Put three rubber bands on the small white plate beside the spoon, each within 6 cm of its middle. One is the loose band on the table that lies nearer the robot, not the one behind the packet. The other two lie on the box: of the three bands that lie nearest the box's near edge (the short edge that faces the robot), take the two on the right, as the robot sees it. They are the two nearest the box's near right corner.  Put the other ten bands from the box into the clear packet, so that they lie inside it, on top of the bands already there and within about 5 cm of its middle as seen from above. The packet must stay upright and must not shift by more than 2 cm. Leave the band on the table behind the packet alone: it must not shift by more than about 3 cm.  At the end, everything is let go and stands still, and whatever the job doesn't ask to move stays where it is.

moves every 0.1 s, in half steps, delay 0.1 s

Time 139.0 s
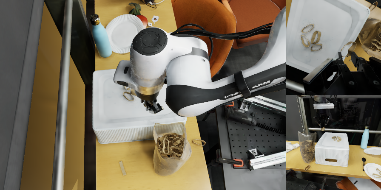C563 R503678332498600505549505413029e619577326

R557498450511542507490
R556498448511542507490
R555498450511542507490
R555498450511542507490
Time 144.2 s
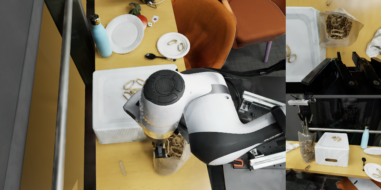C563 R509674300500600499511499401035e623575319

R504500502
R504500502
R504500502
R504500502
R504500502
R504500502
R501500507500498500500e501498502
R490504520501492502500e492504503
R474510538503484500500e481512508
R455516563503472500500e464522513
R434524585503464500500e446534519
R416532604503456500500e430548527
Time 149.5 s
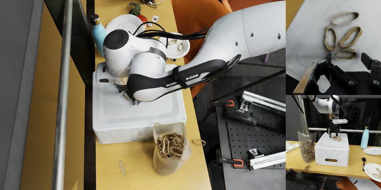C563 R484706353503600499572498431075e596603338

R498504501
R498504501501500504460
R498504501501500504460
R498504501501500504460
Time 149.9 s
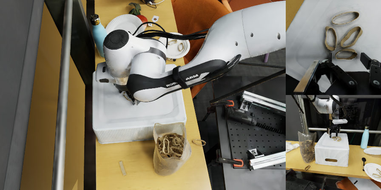C563 R484706353502600499572498431067e596603338

R498504501501500504460
R498504501501500504460
R500504500501500504460
R500504500501500504460
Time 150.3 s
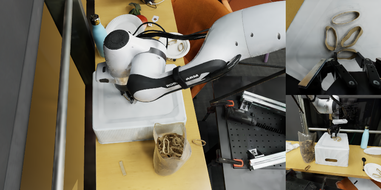C563 R484706353502600499572498431050e596603338

R500504500500500503460
hold
hold
hold
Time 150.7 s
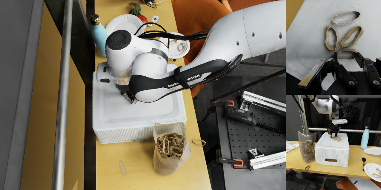C563 R484706353500600500572500431050e596602338

hold
R500488500
R500472500
R500446500
R500420500
R502426499
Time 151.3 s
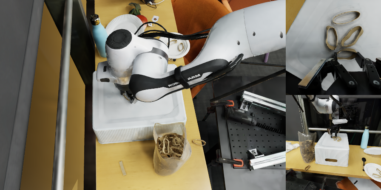C563 R484705354499600500572500431050e597601338

R506440498
R510462497
R510478497
R510484497498500494490
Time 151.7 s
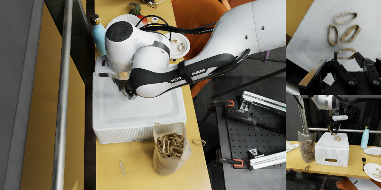C563 R483698354498600500572502431050e599598338

R510484497498500494490
R508484497
R503484498
R499488498
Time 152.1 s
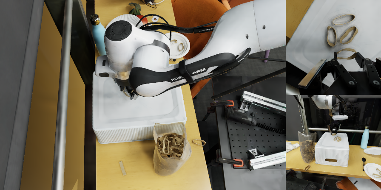C563 R484697354500600500572500431050e599598338

R496494498
R496500498
R498504497
R498504497
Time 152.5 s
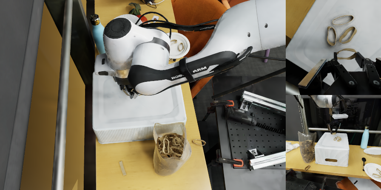C563 R484696354500600500572500431050e599598338

R498504497
R499504498
R497504500
R497504500
R497504500
R497504500
R497504500
R497504500
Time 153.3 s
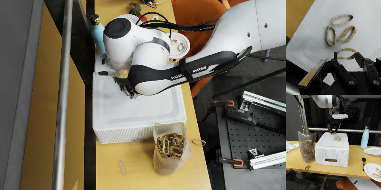C563 R484696353500600499572499431050e599598338

hold
hold
R496498501
R496498501
hold
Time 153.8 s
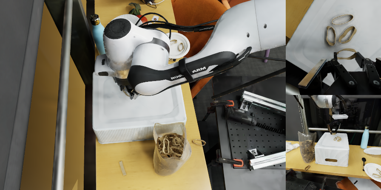C563 R484696353500600499572499431050e599598338

hold
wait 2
R516484478499506498490
R531464455496512495490
R556438426493520491490
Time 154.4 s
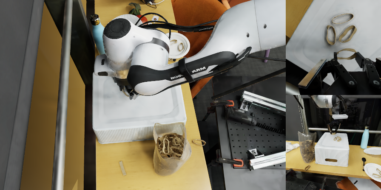C563 R484696352500600498572499430050e599598337

R580416404490526487490
R590412404492526486490
R595418413493524488490
R591436428494522489490
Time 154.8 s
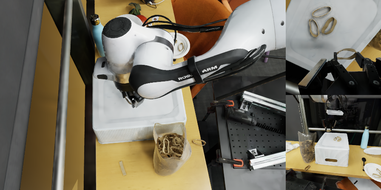C563 R489687340503600492565492424050e603593335

R589454438494522489490
R587470442496520488490
R585478443496520488490
R584484439497520490490
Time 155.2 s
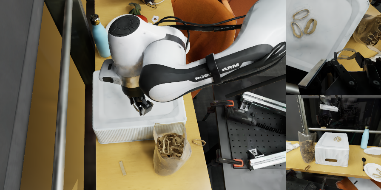C563 R496679330506599487558486420050e609586332

R584488439495520491490
R584492439497520492490
R583494440497520492490
R580494440496520495490
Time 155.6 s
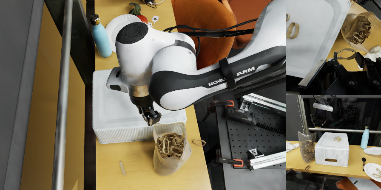C563 R503678320509598482552480417050e613582330

R577496440496520495490
R577498442498520497490
R575500444498520497490
R575508446498520497490
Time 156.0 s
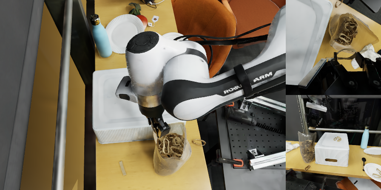C563 R511678310511597477546475415050e618578328

R573516448496520498490
R569534459496520498490
R563550471498520497490
R555564485502516499490
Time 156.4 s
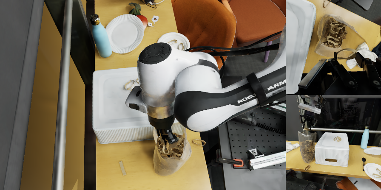C563 R517681301512595473539470413050e621575327

R548572496503512500490
R538574500503508500490
R533576500503506500490
R524570501503506500490
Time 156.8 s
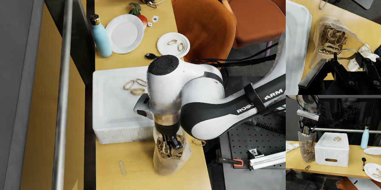C563 R521690300511595471535469412050e621575327

R520564500
R516544500
R516526500
R516512500
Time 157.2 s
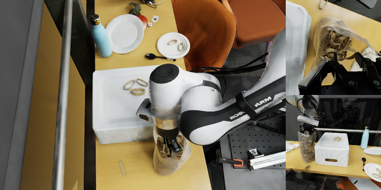C563 R522699300511595471534469411050e619577327

R516504500
R516504500502500503514
R516504500502500503506
R516502500501500502506
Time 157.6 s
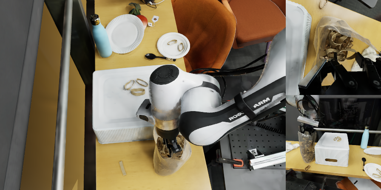C563 R522699300511595472534470411054e619577327

R514498502
R511494504
R507492505
R504494505
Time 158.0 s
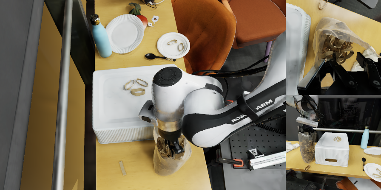C563 R524700299510595472534470411056e620577326

hold
hold
R497504500
R499504498
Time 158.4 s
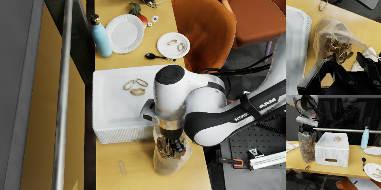C563 R525699300510596472534470411056e621576326

R500484500
R501466502
R498438514504504502500
R494416525508506501500
R484406525517516502500
R473408521527522502500
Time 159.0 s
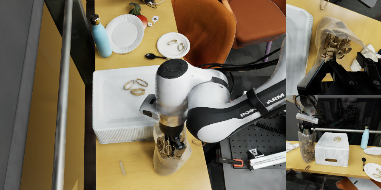C563 R523692301506596473533472410056e624574326

R459416506534528501500
R449426494536530500500
R440436488537532499500
R433440489537534499500
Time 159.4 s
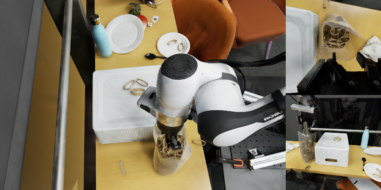C563 R518679301500599485523486404056e628572324

R446462499529526498500
R458484505520516497500
R471502515513510495500
R479510519511508494500
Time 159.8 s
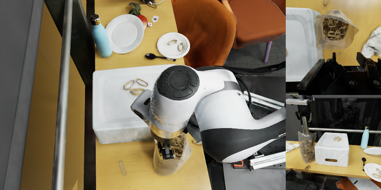C563 R512672298497600496513496401056e627572322

R482508519509506493500
R485506517508506494500
R485502510508504497500
R487498505
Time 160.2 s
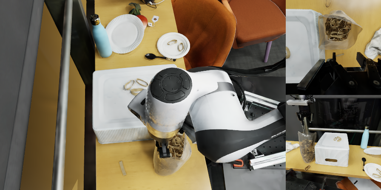C563 R511674300500600499511499401056e625574321

R491496502
R496494498
R500496497
R503498498
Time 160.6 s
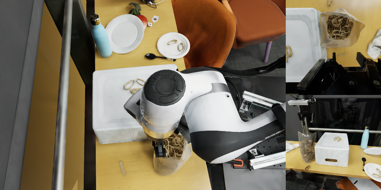C563 R509674301500600500510500400056e623575321

R505500496
R506500498
R504500499
R506500501
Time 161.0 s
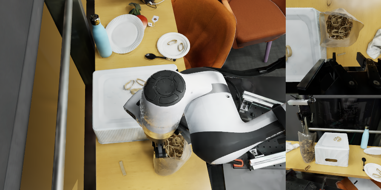C563 R509673300500600500510500400056e623575321

R504500502
R504500502
R504500502
R504500502
R502500506500502500500e502498503
R497504515498512501500e498500504
R487508533498524501500e492504509
R478514553497540500500e483510514
R466520573497552500500e474516518
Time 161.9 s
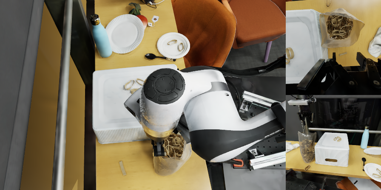C563 R509673302500600501503501400056e623575322

R457528587497566500500e463522521
R445532599498576501500e454530526
R437534605497582502500e448536528
R434538613497588502500e443540532
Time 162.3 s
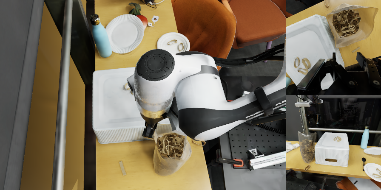C563 R506676316501600501469501405056e620576325

R434540620498590504500e443544534
R437540621498592504500e444546536
R441540620498590504500e446546538
R445540614498588504500e450546537
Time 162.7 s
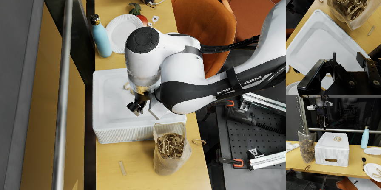C563 R501682335502600501430502429056e615580330

R450538608498582504500e454544536
R456534596498572504500e457542533
R459530580497562505500e465538530
R464524561497548505500e470532523
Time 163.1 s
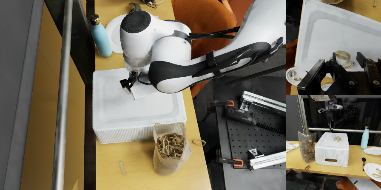C563 R498686352502600502407503463056e610585335

R468518540497534505500e477526516
R469512519497520505500e482520509
R471508505497510505500
R474504500497506505500
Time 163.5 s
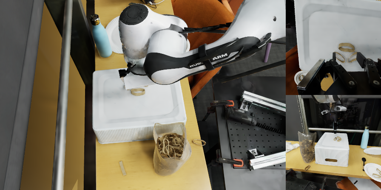C563 R496689359502600502402503478056e608587338

R476504499497504505500
R478504497497502505500
R478506497497502505500
R480506498
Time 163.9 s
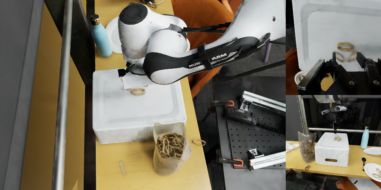C563 R495688359502600502402502480056e608587338

R486506498
R492504499
hold
hold
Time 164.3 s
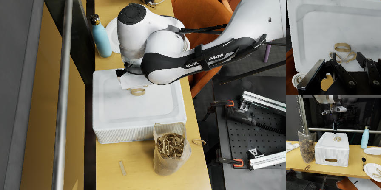C563 R493689359500600500402500481056e607589338

hold
hold
hold
hold
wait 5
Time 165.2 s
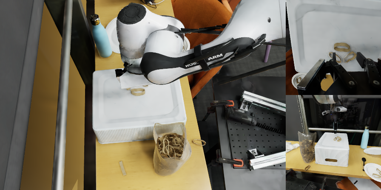C563 R493689359500600500402500481056e606589338

R503518500500500500523
R501538502500500500523
R501560502500500500520
R500574503500500500511
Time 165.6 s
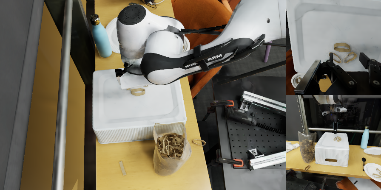C563 R493691359500600500402500481072e606589338

R500576503
R498572501
R498560501
R498550501
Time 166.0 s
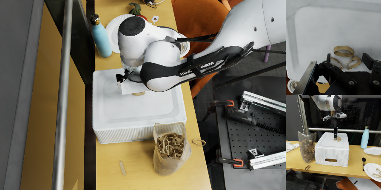C563 R493701359500600500402500481079e603593339

R500536500
R500528500
R502516499
R502510499
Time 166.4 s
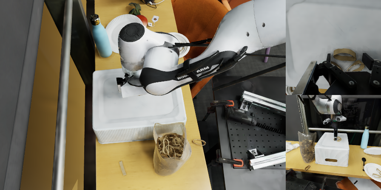C563 R492706359500600500402500481079e601595339

R504504499
R506502498
R506502498500500500460
R506502498500500500460
